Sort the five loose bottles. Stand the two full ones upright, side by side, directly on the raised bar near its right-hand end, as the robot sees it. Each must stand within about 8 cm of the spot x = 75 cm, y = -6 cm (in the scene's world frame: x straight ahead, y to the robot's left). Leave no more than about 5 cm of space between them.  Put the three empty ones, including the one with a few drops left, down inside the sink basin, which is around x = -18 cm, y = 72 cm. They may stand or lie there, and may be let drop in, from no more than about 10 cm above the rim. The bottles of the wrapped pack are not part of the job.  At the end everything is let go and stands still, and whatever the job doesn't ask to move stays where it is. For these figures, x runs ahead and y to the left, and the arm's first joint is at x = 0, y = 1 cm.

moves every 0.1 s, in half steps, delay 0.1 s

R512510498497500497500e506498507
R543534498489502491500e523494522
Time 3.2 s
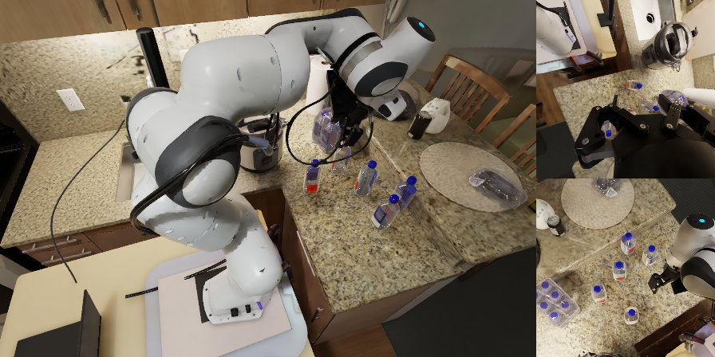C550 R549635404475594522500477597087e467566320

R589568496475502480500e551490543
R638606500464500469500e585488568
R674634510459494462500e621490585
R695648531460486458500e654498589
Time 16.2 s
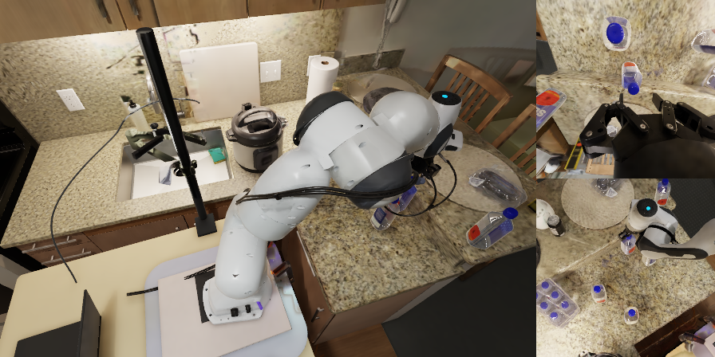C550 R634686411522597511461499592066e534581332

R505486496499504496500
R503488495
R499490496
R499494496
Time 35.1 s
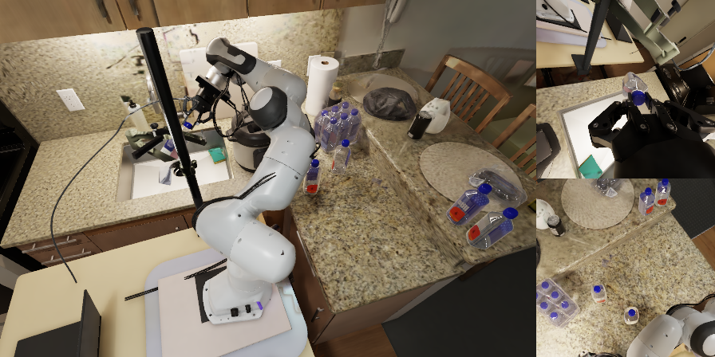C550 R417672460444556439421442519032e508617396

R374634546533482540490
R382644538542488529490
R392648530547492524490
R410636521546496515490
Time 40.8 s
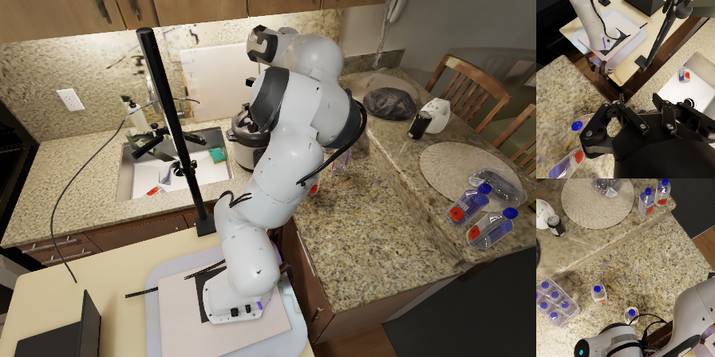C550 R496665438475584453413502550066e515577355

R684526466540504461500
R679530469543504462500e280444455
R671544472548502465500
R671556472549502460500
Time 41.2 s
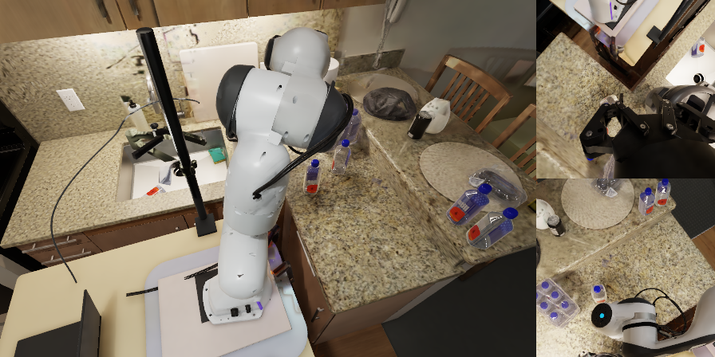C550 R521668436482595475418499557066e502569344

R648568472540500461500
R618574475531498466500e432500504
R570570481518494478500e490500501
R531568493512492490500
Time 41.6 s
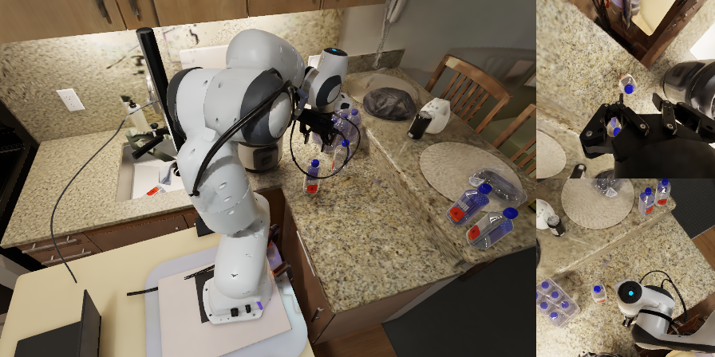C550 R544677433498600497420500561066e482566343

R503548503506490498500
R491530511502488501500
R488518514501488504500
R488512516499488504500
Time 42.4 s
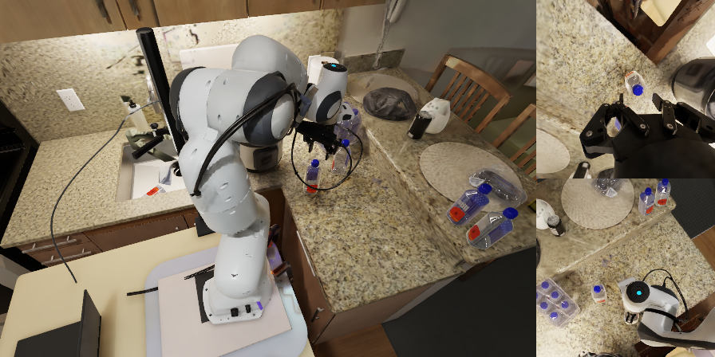C550 R547684431502600500419501559066e484566343

R497500511
R502496506
R502496501
R503496497
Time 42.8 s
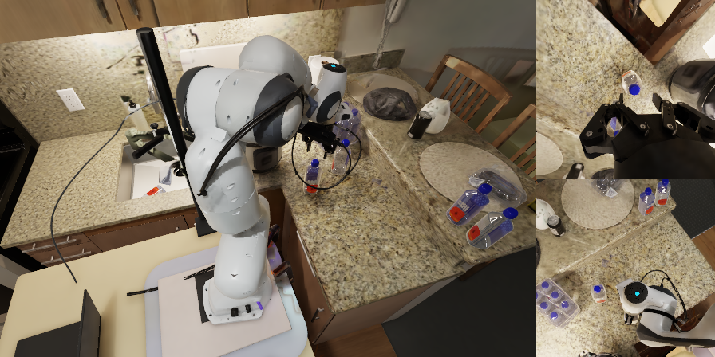C550 R546685433500600501418499557066e486566343

R503498495
R501498496
R499500496
R499498496
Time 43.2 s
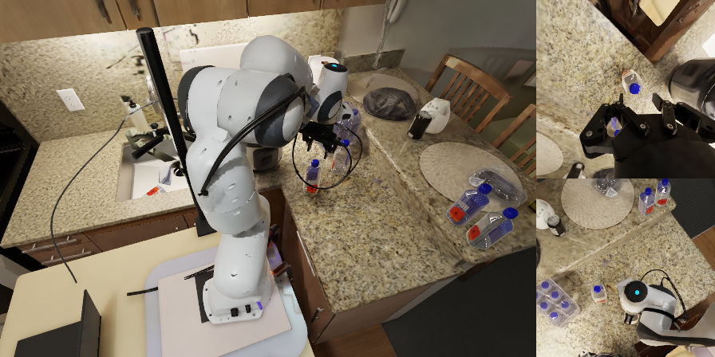C550 R547684433500600501418499557066e487566343

R499498496
R501498496
R501498496
R501498496
R501498496
hold
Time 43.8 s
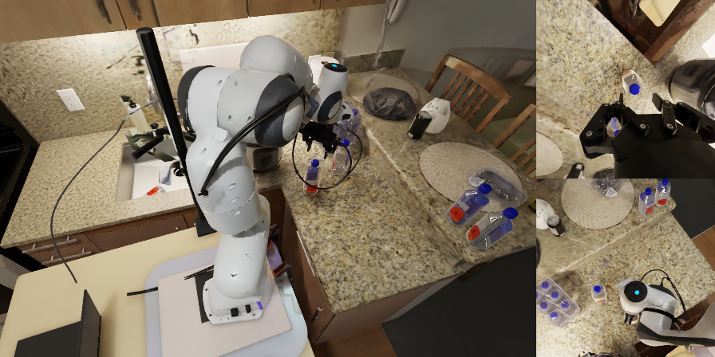C550 R547684433500600501418499557066e487566343

hold
hold
hold
hold
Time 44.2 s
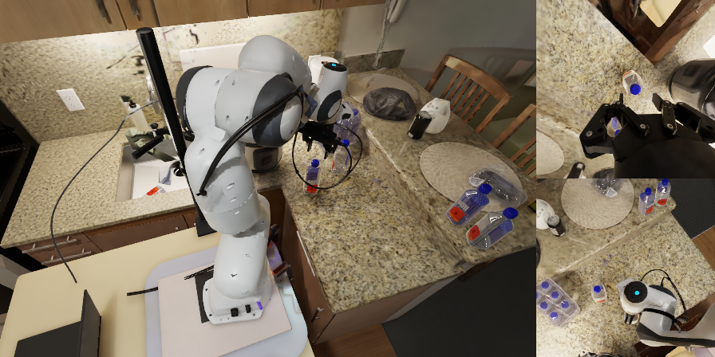C550 R547684433500600501418500557066e486566343

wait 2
R498520499
R496538499
R496560499
R495578504
R493576511505500503500
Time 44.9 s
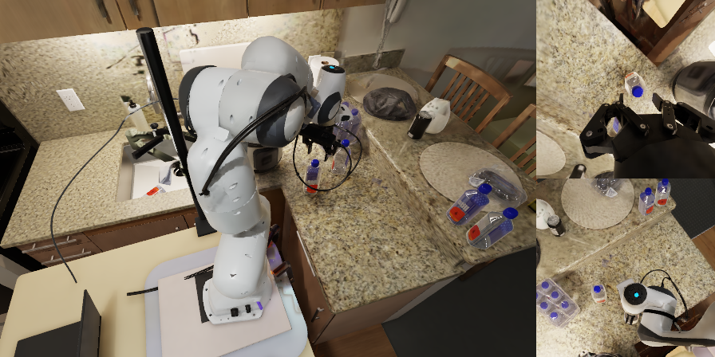C550 R547687431503600498418503558066e489566343

R490568516508500506500
R487548520509500508473
R487530519509500508473
R489520518507500504476
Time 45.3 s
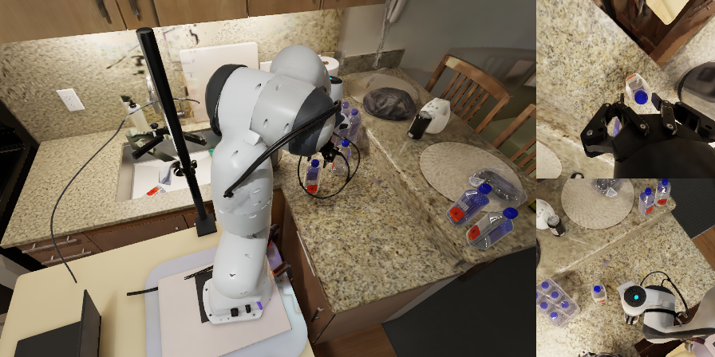C550 R547695431502600497418503558058e499567341

R492512515507498502485
R496510514506498500495
R494510514506498500500
R493510511
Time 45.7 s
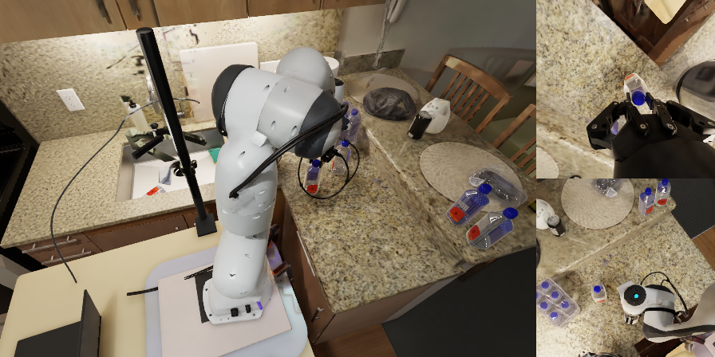C550 R547696432501600499418501558038e502568341

R492510507
R494508502
R498504501
hold
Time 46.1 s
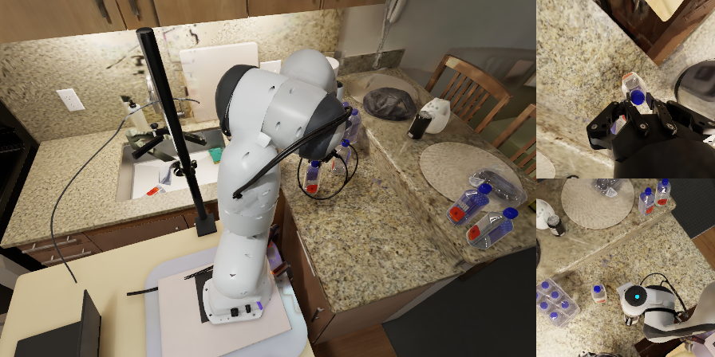C550 R546697433500600501418500557039e503568341

hold
R501498498500502500461
R501498498500500500461
R501498498500500500464
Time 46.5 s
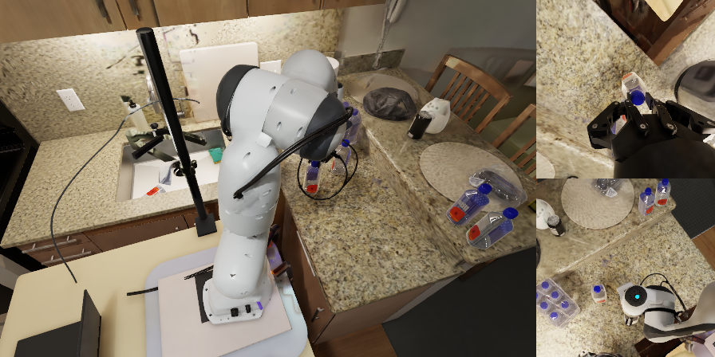C550 R546697433500600501418499557034e504568341

R501498498500500500469
R501498498500500500469
R501498498500500500469
hold
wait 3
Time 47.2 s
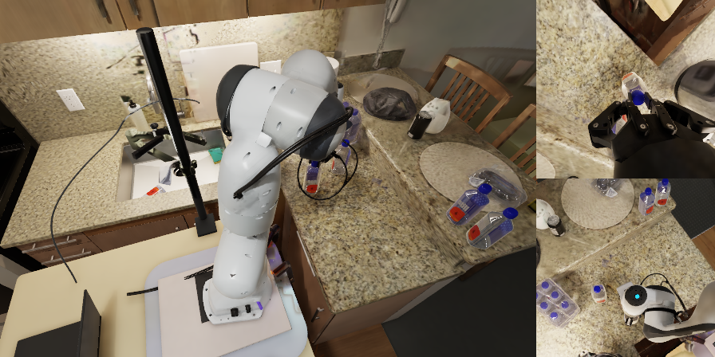C550 R546697433500600501418499558032e504568341

hold
hold
hold
hold
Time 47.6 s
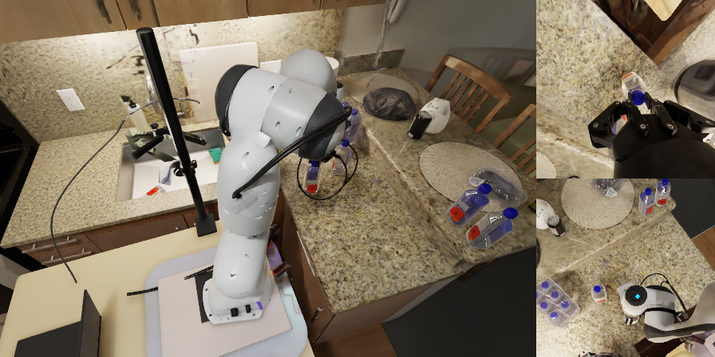C550 R546697433500600501418499558032e503568341

hold
hold
R498480501
R497460503
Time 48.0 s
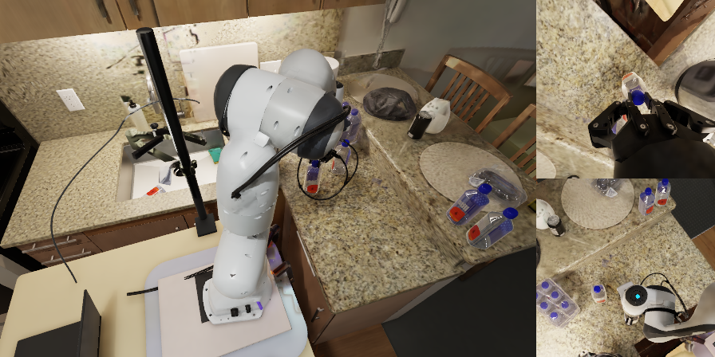C550 R546697432500600501418499557032e502568341

R492420502496500499490
R489384499491500497490
R470346498480500498490
R452320500474500495490
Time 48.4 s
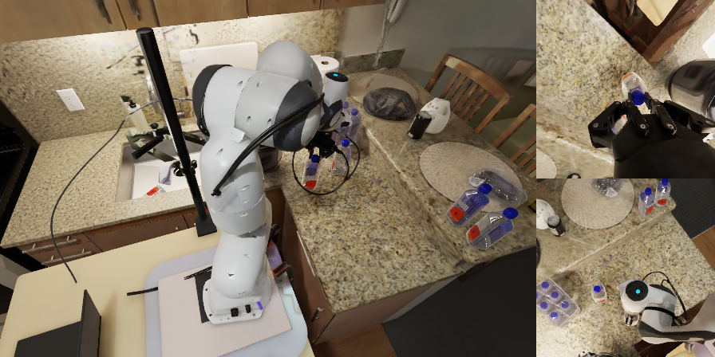C550 R545688433496600502419496558032e491567343

R416332500461502501490
R389356500450502507490
R382412498448504514490
R410444500458506513490
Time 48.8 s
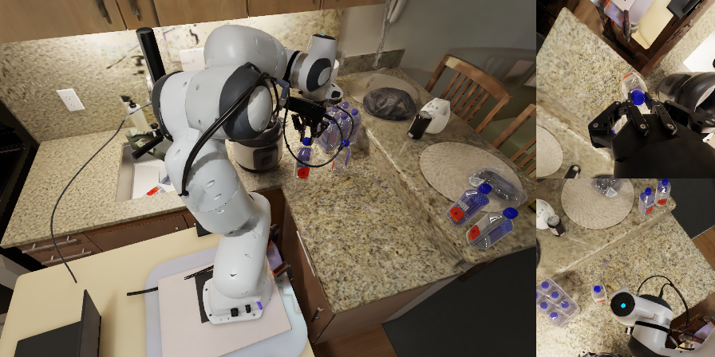C550 R532667432497598482418508556032e477567345

R416462506464508519490
R441466511475512522490e749528488
R412482520472512531490e737552525
R382500523465510538490
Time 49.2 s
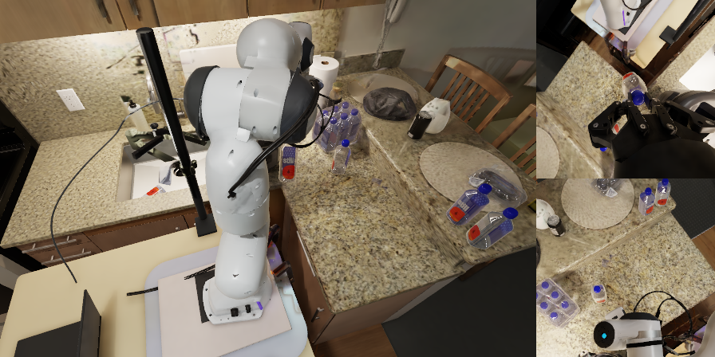C550 R517662431495593463417517553032e494568345

R350512530466506539490
R334514537467504537490
R331516542475504537490
R330514547482506537490
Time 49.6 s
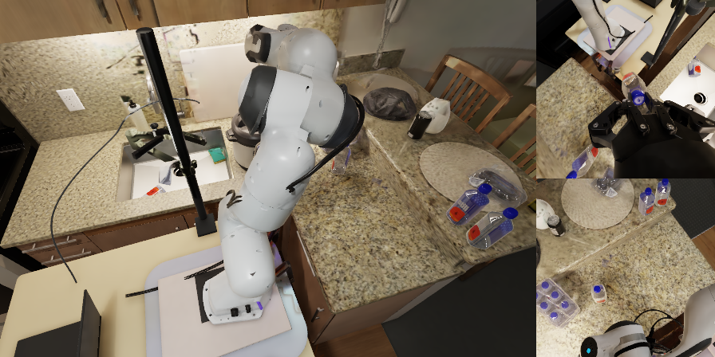C550 R494663434479585451414508551032e513575352

R331514551487508539490
R334516558491510538490
R335518568494510537490
R333520577494508537490
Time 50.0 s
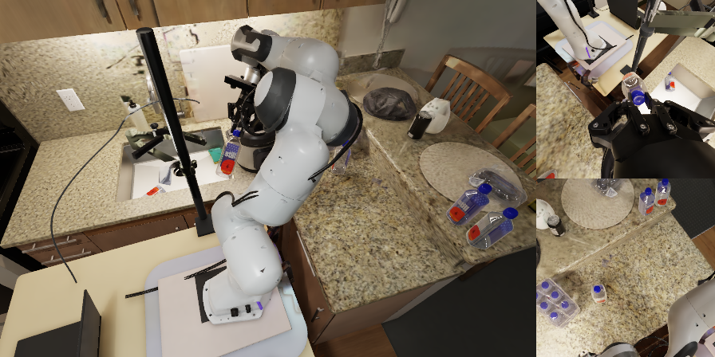C550 R467665440463578449414493550032e519583363

R334520587494504535490
R337520597494502535490
R343526612493498533490
R349530625495496531490
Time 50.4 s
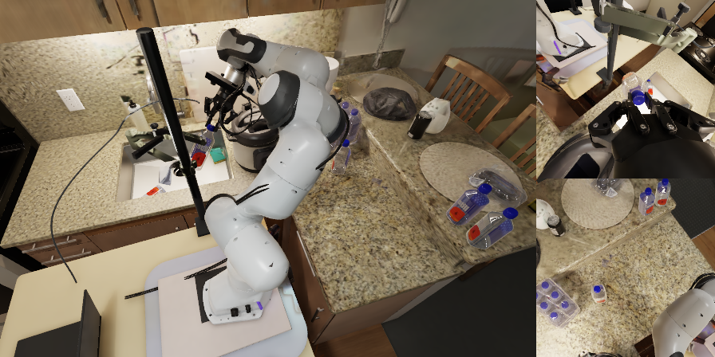C550 R442665450451572450415476547032e518593375

R367560636501496525490
R384592641510496520490
R408632638519498513490
R425656633524498510490
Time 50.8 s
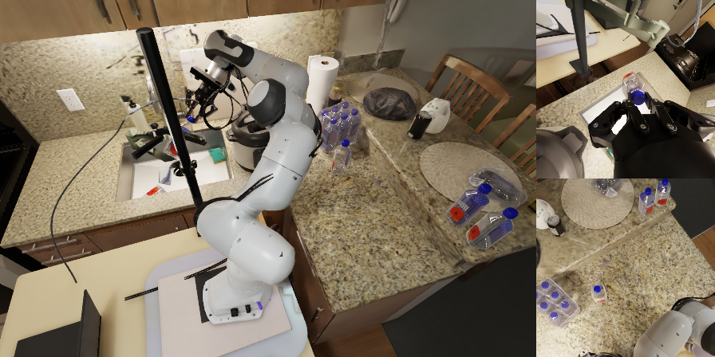C550 R421669467444568452418461542032e509608391

R445660617525500505490
R459656600523502501490
R474636579520502498490
R483620561516502497490
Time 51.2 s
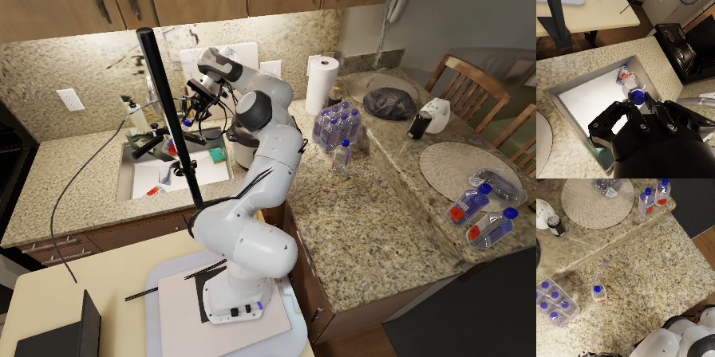C550 R411687483441571463420451534032e500621400

R490596545511502495490
R495580533507502494490
R500564521502502493490
R503554511500502492490
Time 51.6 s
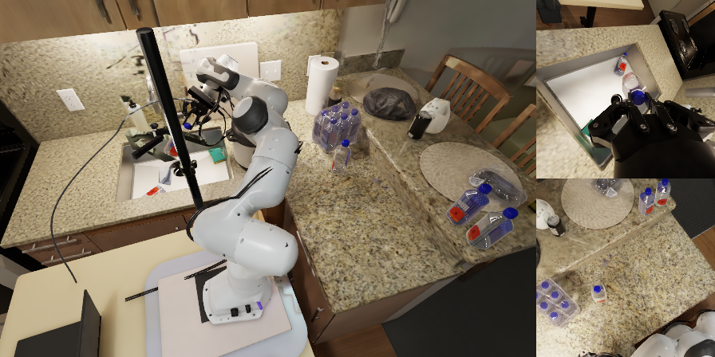C550 R408695489439573468421447530032e497626402

R504550507498502492490
R506550505496502493490
R505550503496502493490
R504550501495502491490
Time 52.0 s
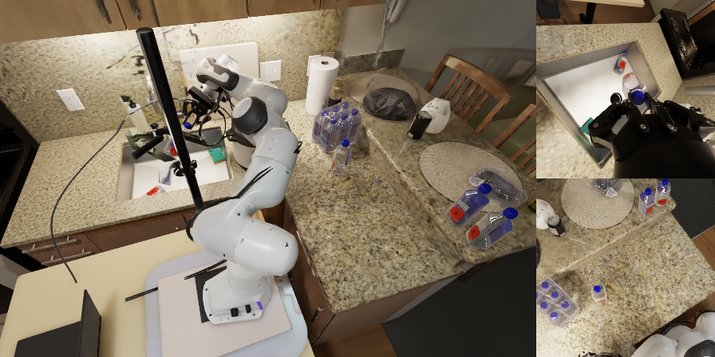C550 R408696490439573469421447529032e497627402

R502544499496502493490
R498532501494502495490
R498514501
hold
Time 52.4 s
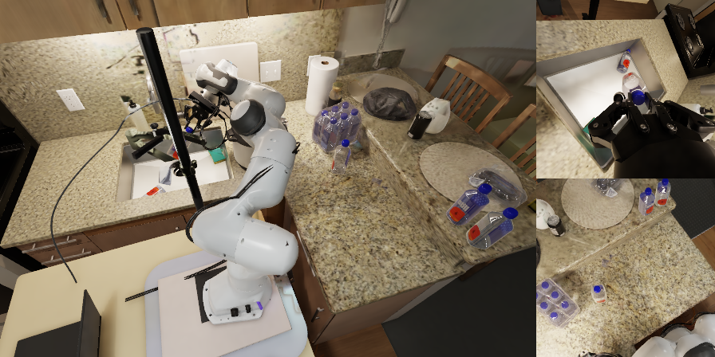C550 R408702490441575469419449530032e495630403

R504492499
R505490496
R505492494
R502494493
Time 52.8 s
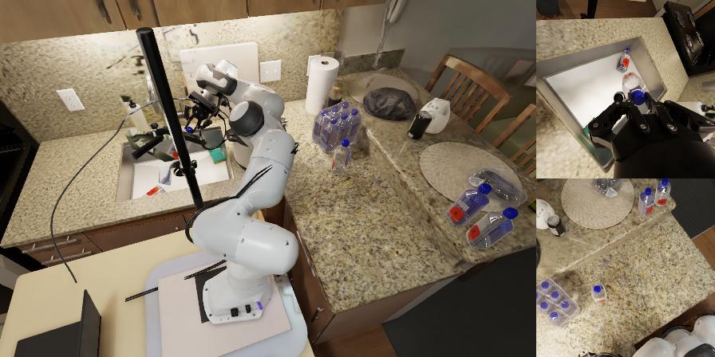C550 R408703491441575469420450531032e494631403

R500494494
R498496494
R499496496
R501498498
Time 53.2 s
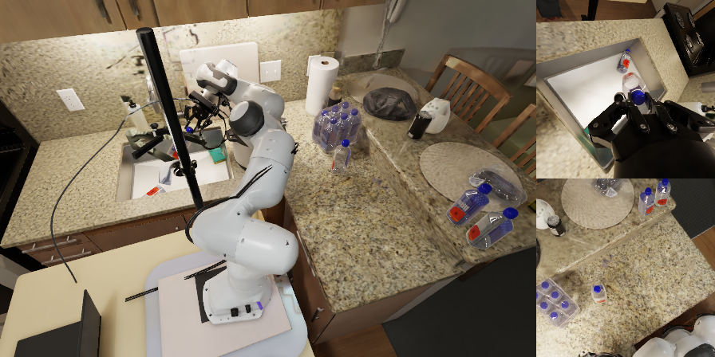C550 R408702491441574468419450532032e494631403

hold
hold
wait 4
R501500498502500499534
R501498498502500499534
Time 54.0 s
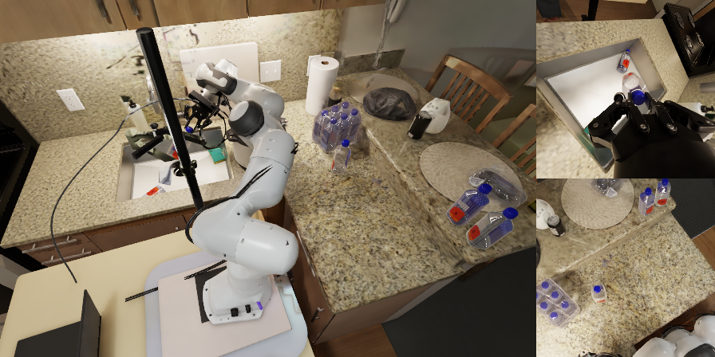C550 R408702491441575468419450531032e494631403

R509480487496500501534
R515462479492498500525
R529426458484498501517
R537394441476496503508
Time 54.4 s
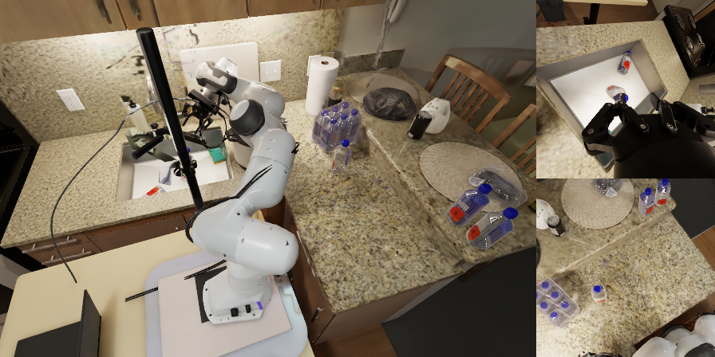C550 R410700489443575466418452531061e495629402

R552368422470498503500
R564354408467498502500
R580362392468502499500
R592372381469506495500
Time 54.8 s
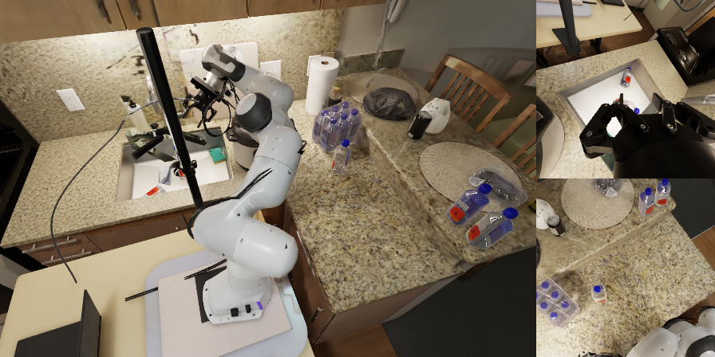C550 R417681479444569455418457537066e501621399

R607412370473516487500
R621448361478522482500
R638480362484524474500
R647498370489524470500
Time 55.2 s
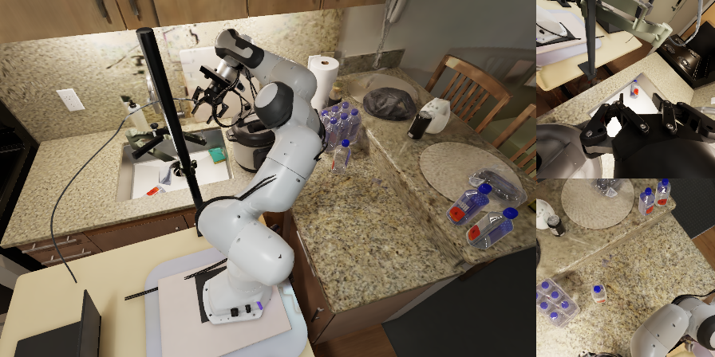C550 R434667463445566449418468547066e515606388

R655500391494520466500
R656496407497516463500
R659486425499510461500
R663478437498502459500
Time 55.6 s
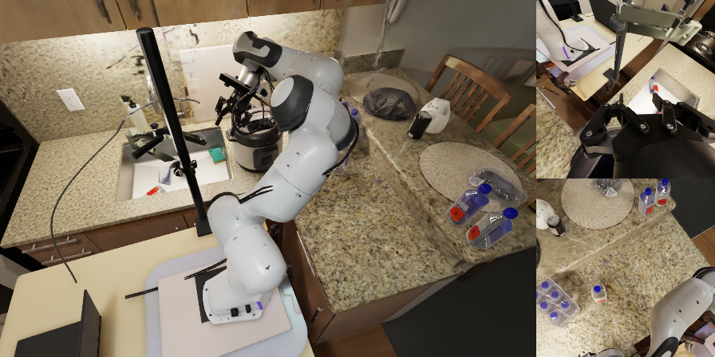C550 R460667447452571449418485556066e525592370

R670476453502496458500
R674474469504492459500
R679480486510492464500
R684484501514492469500
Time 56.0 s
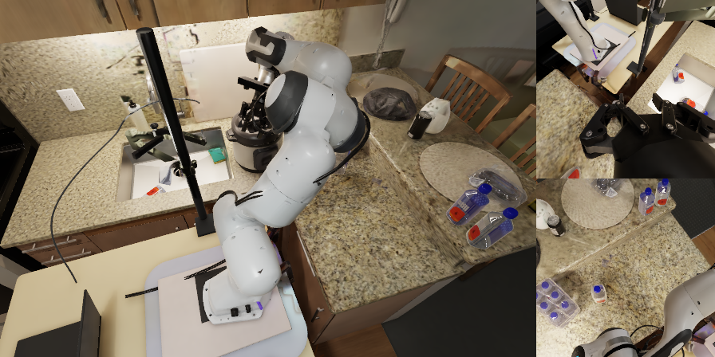C550 R486666438469579447418506557066e523584360

R687488519520492475500
R687490532525492478500
R685496545530494483500
R680502559535494485500
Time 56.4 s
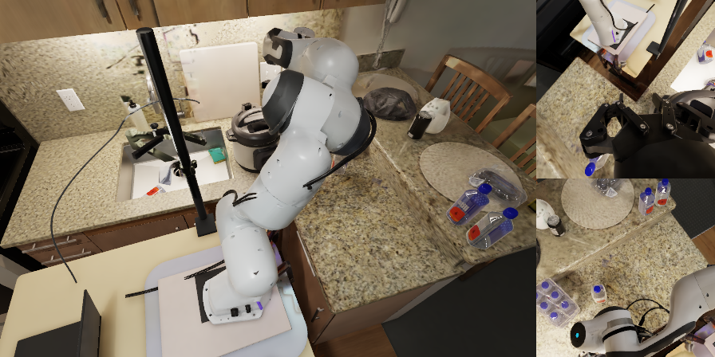C550 R515667438483586452420517558066e523581355

R676508572540492488500
R674512579545490489500
R670518585548488492500e534518490
R668524587548488494500
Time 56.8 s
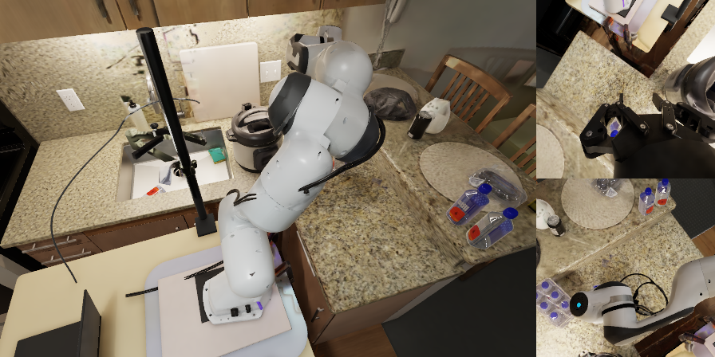C550 R544669444493594467422516561066e526581352

R667536590547488496500
R666544592547486496500
R641558587541486498500
R618566581538486501500
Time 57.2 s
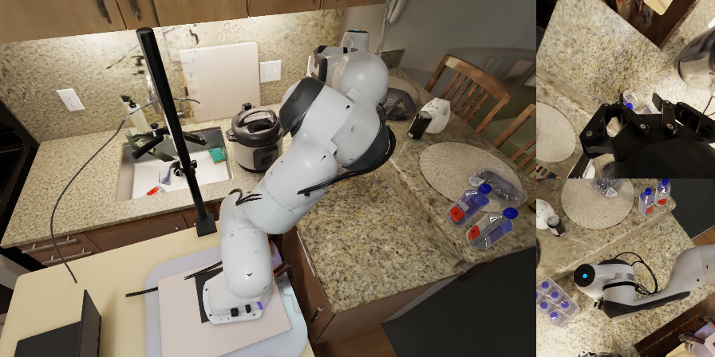C550 R570674452501599486422509561066e531584350

R577564569528488504500
R544556558520488504500
R519534549516490504500
R507514544511490503500
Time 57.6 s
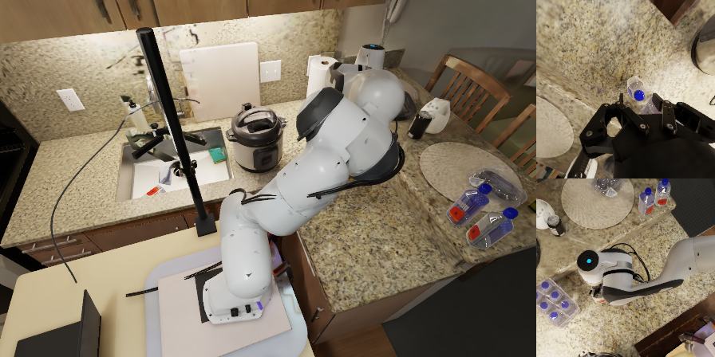C550 R582684457502600496421504561066e538590350

R502500541511490503500
R503494537509492503500
R503494537509492503500
R500496535509492503500
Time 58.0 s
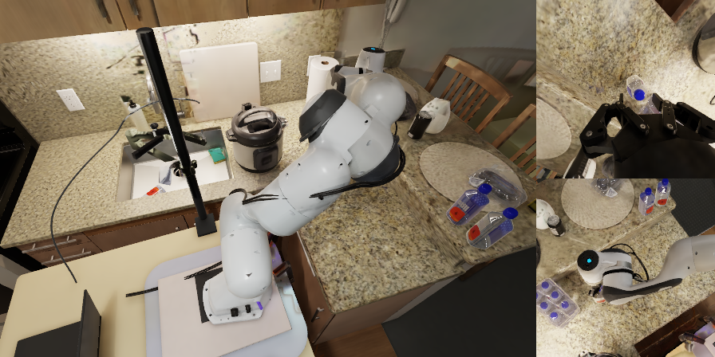C550 R583685458501600497420503560066e539591351

R499500532507492504500
R499502523505494503500
R498504513
R500502506
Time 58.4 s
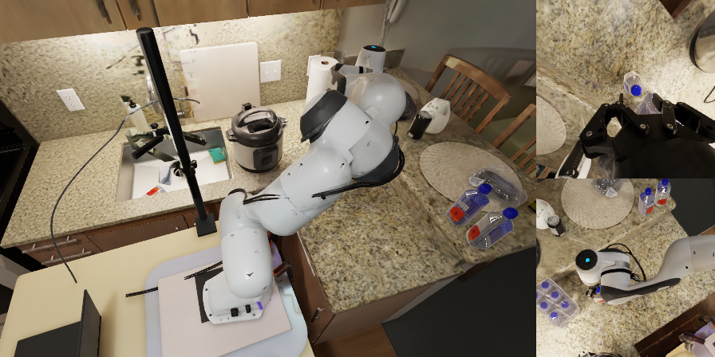C550 R583684462501600500418501558066e540592352

hold
hold
R499496496
R499498496
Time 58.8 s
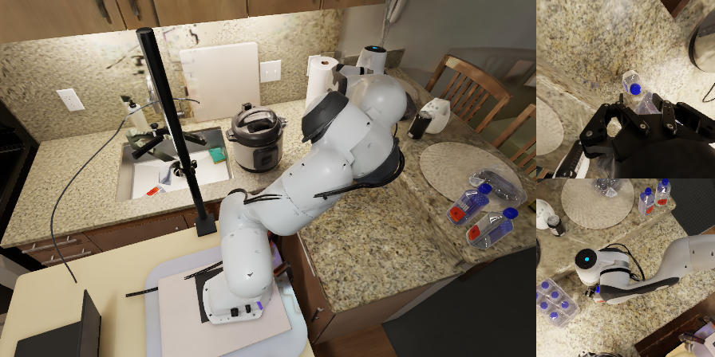C550 R583685462500600501418500557066e541593352

R499498496
R501498496
R500500494
R500500494
R500500494
R499518496
R497536497
R495558497
R494576500
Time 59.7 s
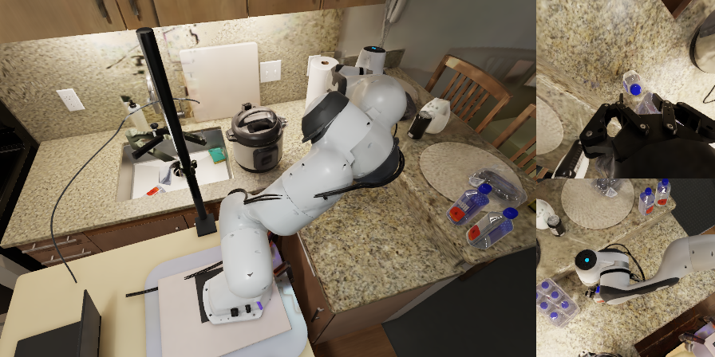C550 R583686462501600500417500556066e541594352

R494574502
R495564504
R495540506502506499473
R497522505502506499473
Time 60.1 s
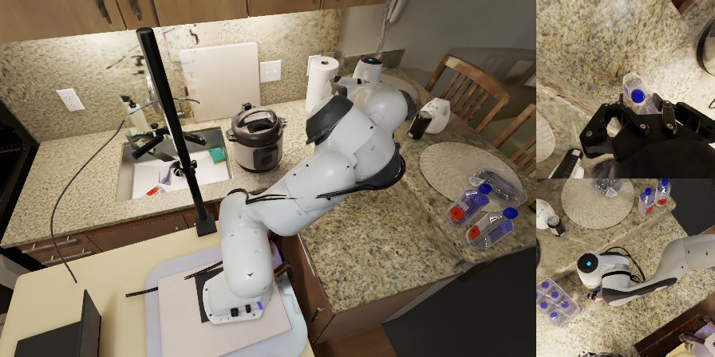C550 R582695462500600500417500556064e543596352

R497510505502506499476
R499508502499504498485
R499508502499504498495
R499508502
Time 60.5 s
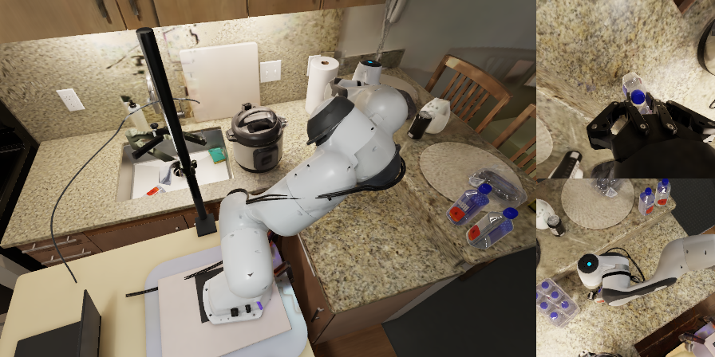C550 R582696462500600500417499556038e544597353

R499508502
R498506501
hold
hold
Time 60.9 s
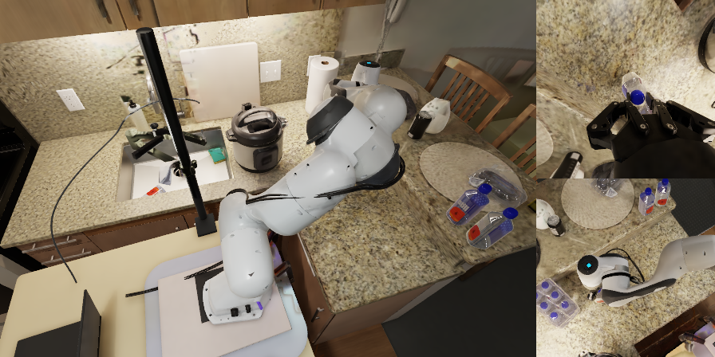C550 R582697462500600500418500557038e543597353

hold
hold
R501498498500500500462
R501498498500500500462
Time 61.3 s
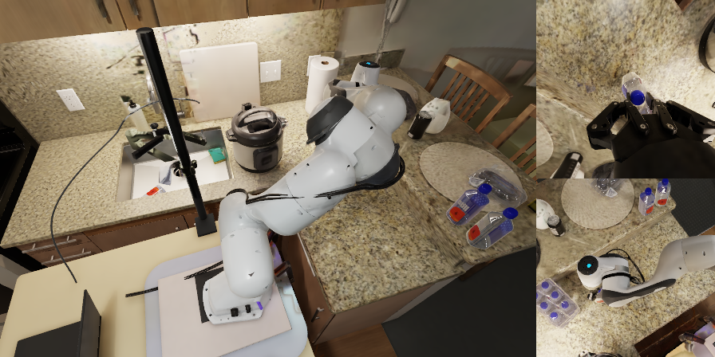C550 R582697462500600500418500557037e543597353

R501498498500500500465
R501498498500500500469
R501498498500500500469
R499498498500500500469
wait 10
R498480501
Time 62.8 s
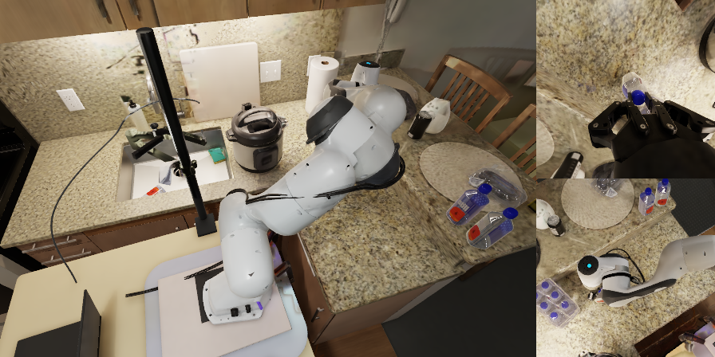C550 R582697462501600500418500557032e543597353

R498460501
R488422495
R477390492497500503490
R444364475487500506490
R418350462480498508490
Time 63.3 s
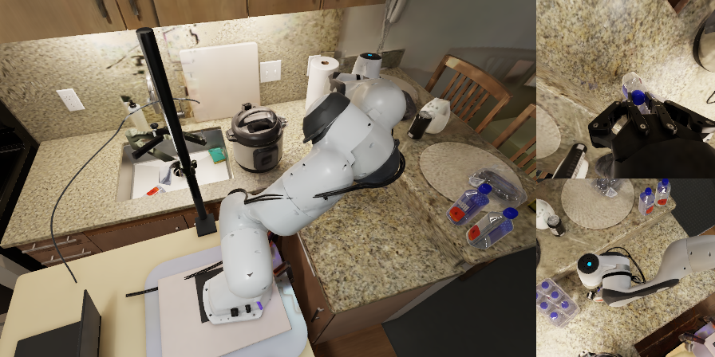C550 R581688462501600501419501558032e540593352

R385364451474498512490
R363384441470496513490
R348420431467498514490
R340452425465498515490
